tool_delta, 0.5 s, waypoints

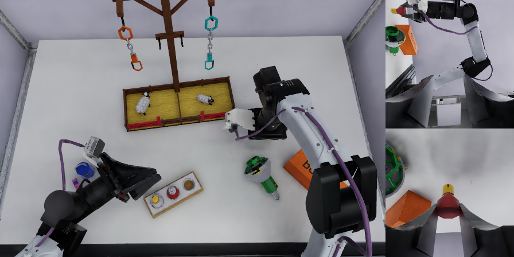R 217 820 313, -2 100 3, 1 -3 100, 32. L -106 666 157, 81 -6 59, -9 -100 2, 46. Camera 899, -2 93 37, 100 2 0

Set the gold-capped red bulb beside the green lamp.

R490494528503498498468 L500501500500500500499
